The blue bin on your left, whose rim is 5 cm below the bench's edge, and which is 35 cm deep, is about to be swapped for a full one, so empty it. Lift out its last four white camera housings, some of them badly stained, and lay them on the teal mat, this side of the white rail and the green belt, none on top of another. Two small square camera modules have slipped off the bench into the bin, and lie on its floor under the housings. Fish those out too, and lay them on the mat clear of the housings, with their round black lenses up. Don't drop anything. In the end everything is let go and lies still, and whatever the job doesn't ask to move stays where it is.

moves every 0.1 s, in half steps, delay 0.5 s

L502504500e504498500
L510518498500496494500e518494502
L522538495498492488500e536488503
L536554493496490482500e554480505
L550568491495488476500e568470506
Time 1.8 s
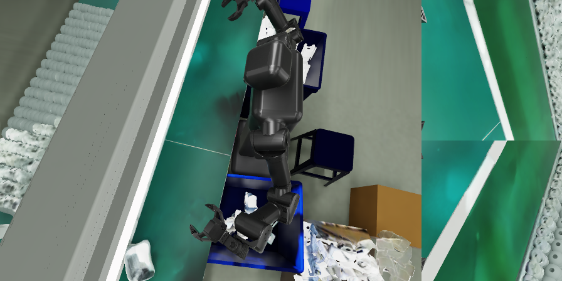C573 R513747523423558473466498594094e607750481 L479746252434557549562503579095e576754267

L564576488493486472500e578458508
L580582486491484468500e586444508
L597584483489482464500e590430510
L611580481487482460500e586416512
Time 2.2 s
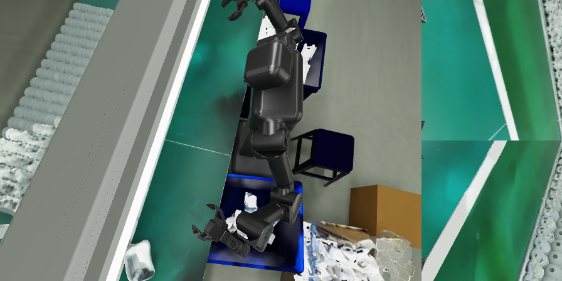C573 R513747523423558473466498594094e607750481 L482751252436561547559500581095e580752268

L621570477485484458500e580404512
L629558475483484458500e572394514
L635546476481484457500e562388518
L635532478479486459500e549386519
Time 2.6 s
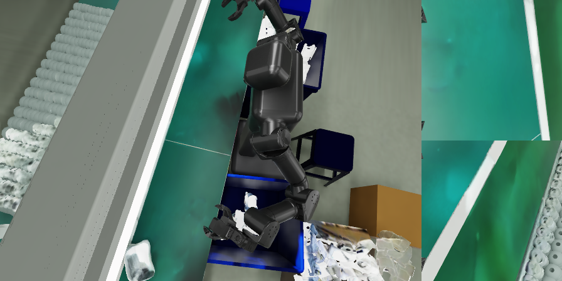C573 R513747523423558473466498594094e607750481 L495766249445575536549494587095e596743270

L629520477479490461500e535388519
L619508479481492463500e524394517
L605498483485492468500e512406514
L584492486487494474500e506422514
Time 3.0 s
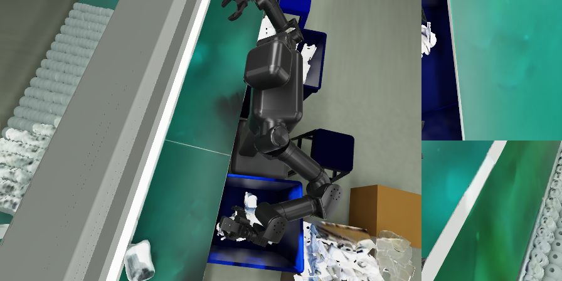C573 R513747523423558473466498594094e607750481 L519780245465591522536492593095e611724272

L562492488489496480500e502442510
L538494493492498488500e500464506
L516496498e500484504
L504498500
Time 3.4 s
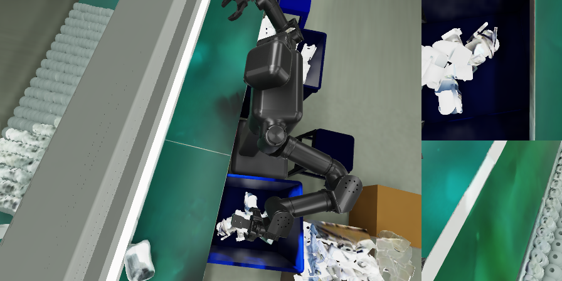C573 R513747523423558473466498594094e607750481 L543783240488599507527497596095e618704276

hold
hold
hold
L498506496e498502496
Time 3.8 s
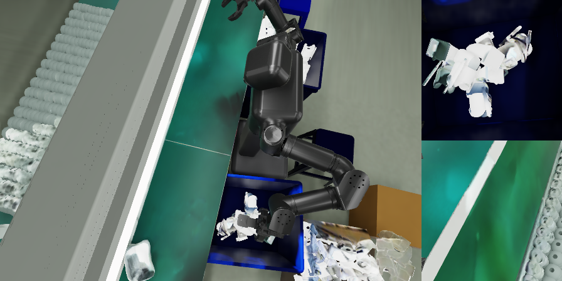C573 R513747523423558473466498594094e607750481 L554782238500600500524500597095e618693278

L492526488502502502500e494516490
L485556480504504506500e491536480
L477586473506504508500e485554474
L475610473506508506500e477568465
L475632475506512506500e469576463
L476648483506514502500e461580463
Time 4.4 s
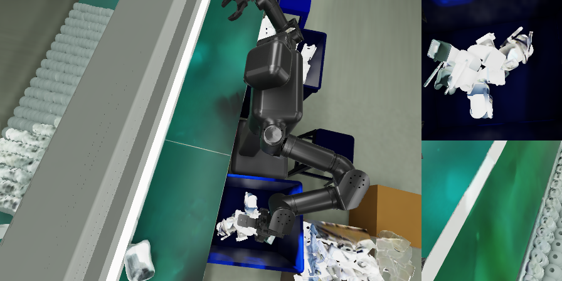C573 R513747523423558473466498594094e607750481 L553783238500600500524501597095e618694277

L482658492504518498500e451580463
L482658500500526496500e445576464
L492650502498530494500e443570468
L496636504498532492500e441562472
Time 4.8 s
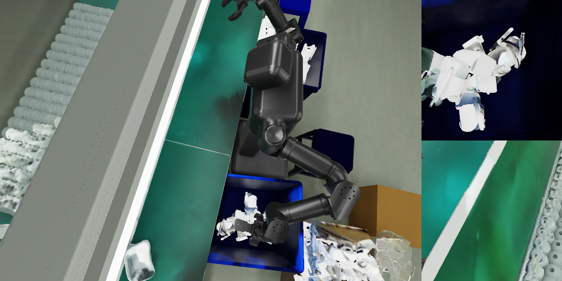C573 R513747523423558473466498594094e607750481 L549801232495600502530500595095e614704272

L502618502496532490500e441552476
L504596498496532490500e447542481
L506574494496528492500e454532485
L506552492496522494500e466522489
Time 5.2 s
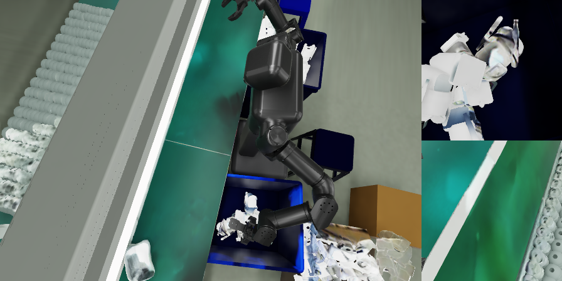C573 R513747523423558473466498594094e607750481 L544831229496600503545499589095e605719265

L506530496496514496500e480512493
L502514498498506498500e492506498
L500504500
hold
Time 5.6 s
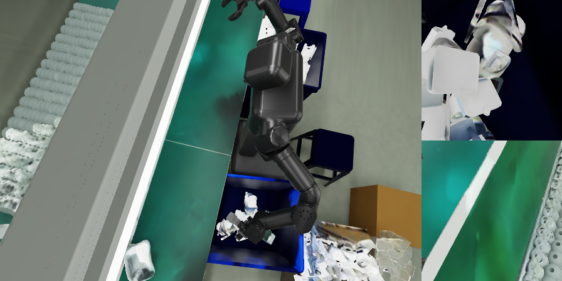C573 R513747523423558473466498594094e607750481 L544853229502600500564499577095e594728260

hold
hold
L500512500502500502500
L498522502504502504500
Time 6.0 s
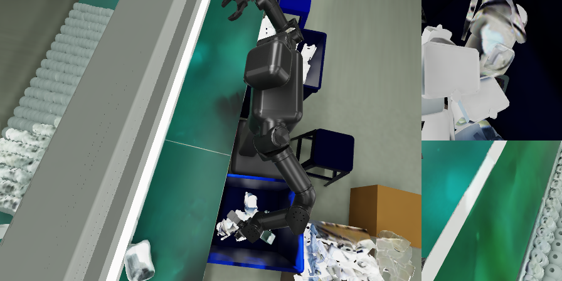C573 R513747523423558473466498594094e607750481 L545858228504600498570499571095e590731259

L500524500
L500522500
L500520500
L500520500502500500500
L500516500
L500508500500500500460
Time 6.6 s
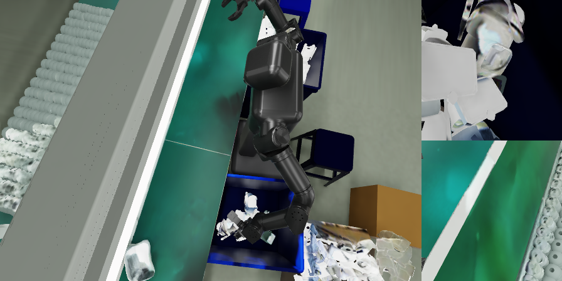C573 R513747523423558473466498594094e607750481 L545860228503600499571499571095e589733259

L500502500500500500460
L500502500500500500460
L500502500500500500460
L500502500500500500460
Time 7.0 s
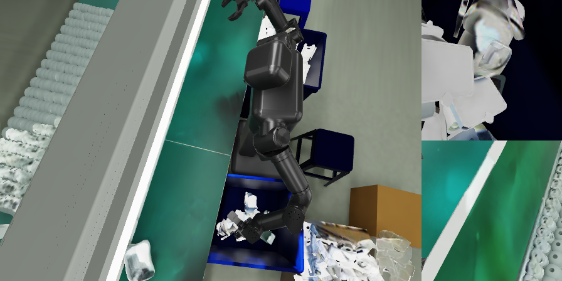C573 R513747523423558473466498594094e607750481 L545864228502600500571498571095e588736260

L500500502500500500460
L500500502500500500460
L500488500
L500476500
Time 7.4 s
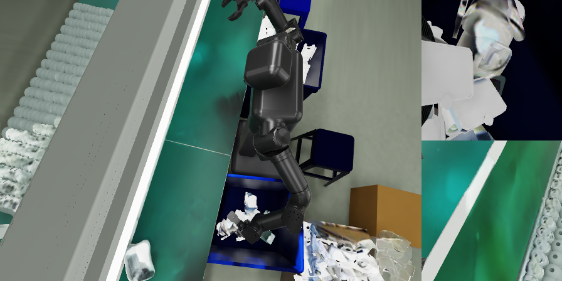C573 R513747523423558473466498594094e607750481 L544865228502600500571498571063e587736260

L500474498
L500474498
L500472500
L500474498
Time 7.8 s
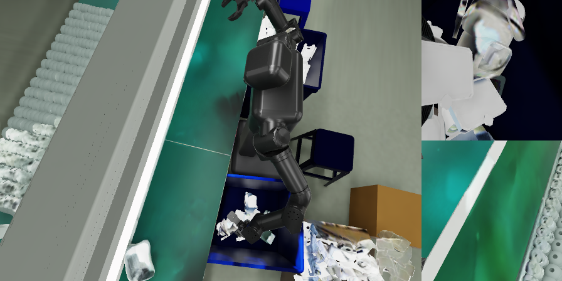C573 R513747523423558473466498594094e607750481 L544865228502600500571498571063e587736260

L500486498
L500494498
hold
hold
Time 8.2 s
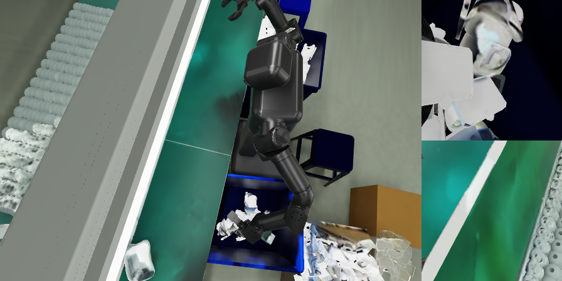C573 R513747523423558473466498594094e607750481 L544860228502600500571498570063e589733259

L498494500502498502490e504498500
L492480506506494504490e510492502
L480460511514488506490e516486502
L468438513518484512490e522478503
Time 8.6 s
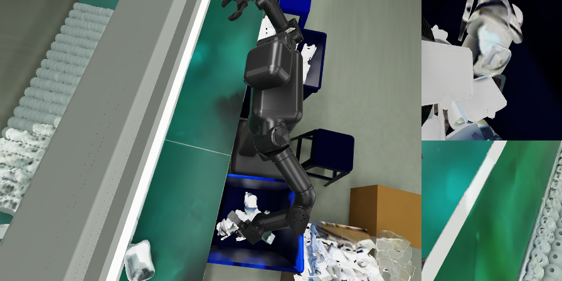C573 R513747523423558473466498594094e607750481 L544858228502600500571498570063e590731259

L456414511522484517490e528470505
L450390511523486521490e534462507
L440364504523488525490e536456509
L442338502523492527490e538448511
L444318502521498529490e538442513
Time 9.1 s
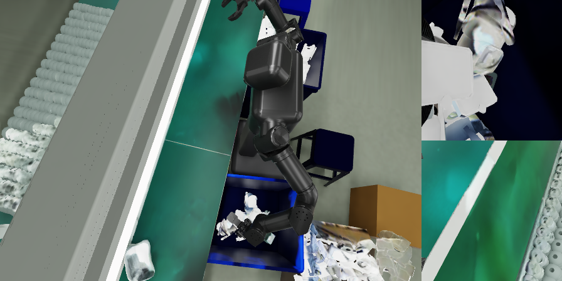C573 R513747523423558473466498594094e607750481 L542852230498600508567495574063e593729259

L450304505517506528490e536436515
L458298511513512526490e534434517
L467298519509516524490e529432519
L477308527505520522490e527434521
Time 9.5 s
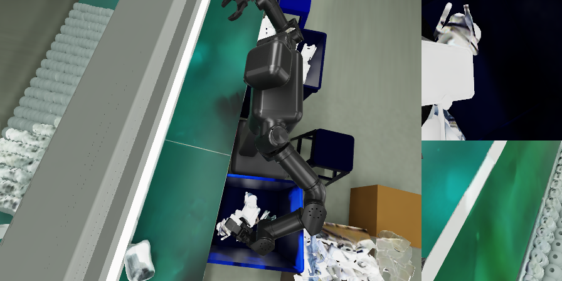C573 R513747523423558473466498594094e607750481 L532829234482595525560490579063e599721261

L487326534502522518490e521438521
L495352538500522514490e517444520
L499382538498520508490e512452516
L501414532498516506490e508464512
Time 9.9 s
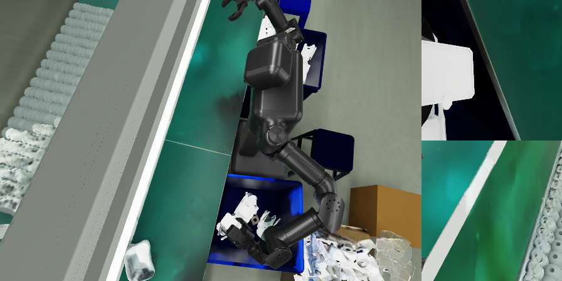C573 R513747523423558473466498594094e607750481 L522790237467586540565491575063e606709264

L501448520498510504490e506478508
L502478508e502490504
L500494502
hold
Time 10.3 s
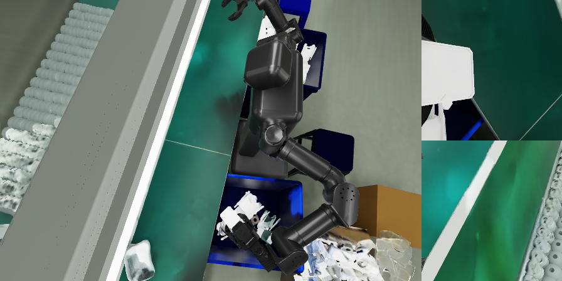C573 R513747523423558473466498594094e607750481 L520757245463580547577497564063e610698268

hold
hold
hold
L486506512502502502490e496506494
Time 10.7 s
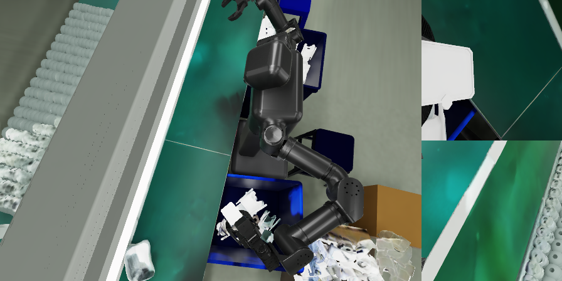C573 R513747523423558473466498594094e607750481 L520748248464580549580499560063e611694269

L451530545510506506490e485526480
L403556595520510513490e467556463
L370570651528516517490e447578451
L356564700529522519490e427590444
L363546742530528517490e408590443
L391522765524532517490e391582449
L429504768516534516490e383566457
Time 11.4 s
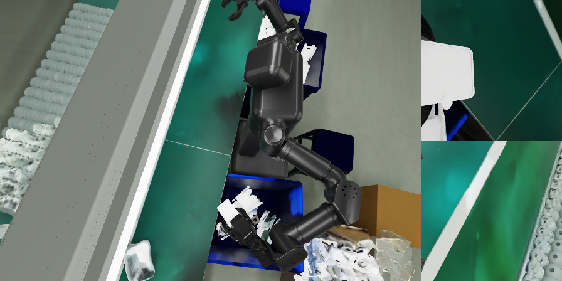C573 R513747523423558473466498594094e607750481 L513752254463577552581500558063e608698266

L471492749510534514490e381546467
L506488714502532512490e389528475
L525490667496526510490e404512483
L531492619496520510490e428502490
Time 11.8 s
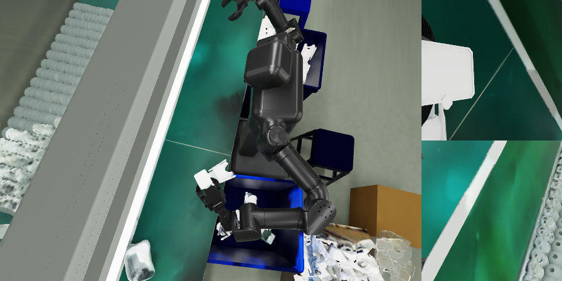C573 R513747523423558473466498594094e607750481 L486764294463561570589500546063e593713256

L524496569498514506490e458498495
L511498526498506502490e482500498
L502498506
hold
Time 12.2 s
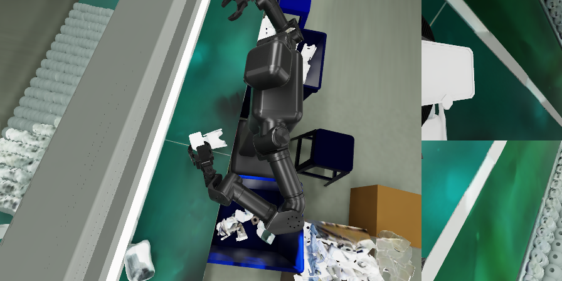C573 R513747523423558473466498594094e607750481 L480764339474555579596507527063e571722249

hold
hold
L500506502
L500516502
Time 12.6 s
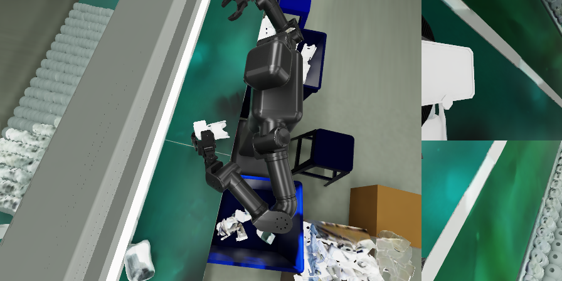C573 R513747523423558473466498594094e607750481 L484764351478556580598510520063e563722248

L500522500
L500522498
L500514500
L500514500
L500516500
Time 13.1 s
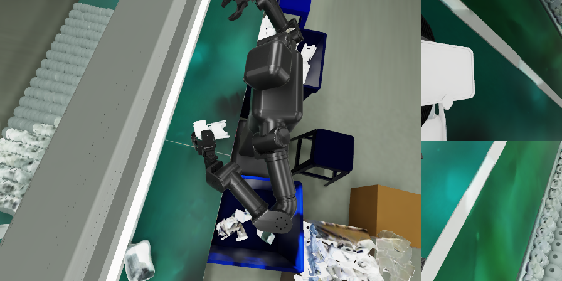C573 R513747523423558473466498594094e607750481 L483764352478556580597511520063e562722248

L502514498
L502508498
L500508500
L500506500500500500532
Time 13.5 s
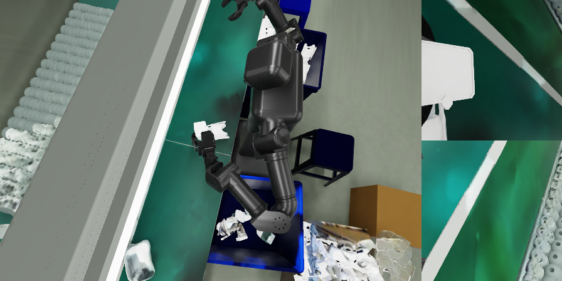C573 R513747523423558473466498594094e607750481 L483767352478556580597511520063e562722248

L500504500500500500532
L500502498500500500529
L500504498500500500515
L500504498
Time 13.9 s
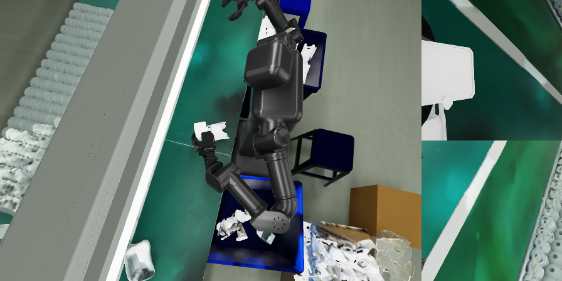C573 R513747523423558473466498594094e607750481 L483769352478556580597511520063e562722248

L500506498
L500504498
hold
L504494490
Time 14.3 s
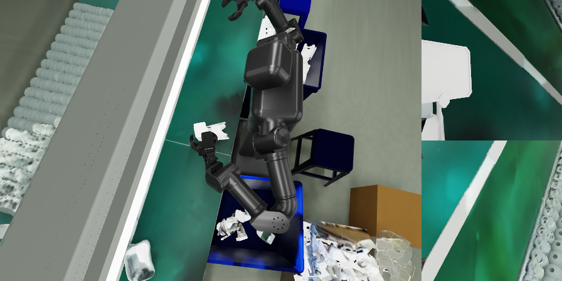C573 R513747523423558473466498594094e607750481 L483769352478556580597511520093e562722248

L507486480
L502488486
L500488486
L505484480
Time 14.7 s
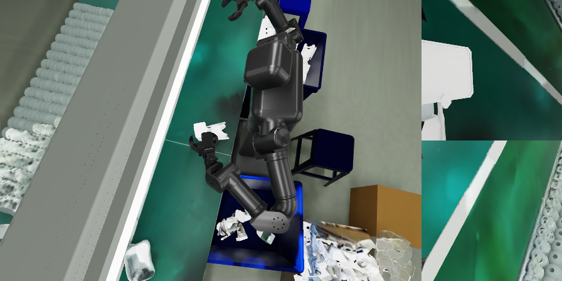C573 R513747523423558473466498594094e607750481 L483770352478556580597511520095e562722248

L502486484
L500494496
hold
hold
